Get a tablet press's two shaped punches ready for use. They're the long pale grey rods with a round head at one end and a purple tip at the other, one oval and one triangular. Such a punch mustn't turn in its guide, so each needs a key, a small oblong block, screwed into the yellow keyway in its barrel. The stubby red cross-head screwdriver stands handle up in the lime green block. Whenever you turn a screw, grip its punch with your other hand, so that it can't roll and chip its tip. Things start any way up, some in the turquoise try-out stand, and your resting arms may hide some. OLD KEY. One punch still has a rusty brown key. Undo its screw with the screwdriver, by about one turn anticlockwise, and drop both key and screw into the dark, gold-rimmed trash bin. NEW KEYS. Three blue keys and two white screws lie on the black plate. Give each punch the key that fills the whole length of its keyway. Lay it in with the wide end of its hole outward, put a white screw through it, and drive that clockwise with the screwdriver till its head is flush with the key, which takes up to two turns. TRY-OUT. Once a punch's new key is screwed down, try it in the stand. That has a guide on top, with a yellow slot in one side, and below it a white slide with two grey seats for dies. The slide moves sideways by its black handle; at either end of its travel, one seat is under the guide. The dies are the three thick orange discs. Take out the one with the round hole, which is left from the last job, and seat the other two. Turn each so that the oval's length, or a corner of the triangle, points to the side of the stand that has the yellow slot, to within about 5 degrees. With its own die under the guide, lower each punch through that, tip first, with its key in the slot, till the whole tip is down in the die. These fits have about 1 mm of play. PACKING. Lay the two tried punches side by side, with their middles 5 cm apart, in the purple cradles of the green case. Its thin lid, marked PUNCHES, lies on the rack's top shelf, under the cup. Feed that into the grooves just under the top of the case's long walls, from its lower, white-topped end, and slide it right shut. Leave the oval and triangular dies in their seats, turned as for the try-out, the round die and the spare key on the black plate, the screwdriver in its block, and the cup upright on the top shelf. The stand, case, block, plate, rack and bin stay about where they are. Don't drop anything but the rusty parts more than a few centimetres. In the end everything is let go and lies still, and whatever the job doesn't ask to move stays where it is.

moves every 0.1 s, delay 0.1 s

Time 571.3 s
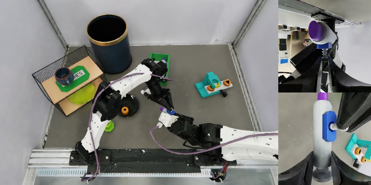C561 R540711329469561573540438568032 L531703335545571446575503566013

L501509498
L501506498
L502504498
L501504498
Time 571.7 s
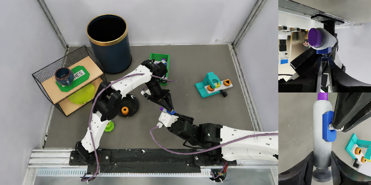C561 R540711329469561573540439568032 L531704335545571446575503566013

L501504498
L500503499
hold
hold
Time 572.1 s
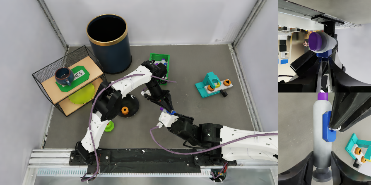C561 R540711329469561573540439568032 L531705335545571446575503566013

L500498499
L500498499
L500497500
L500497500
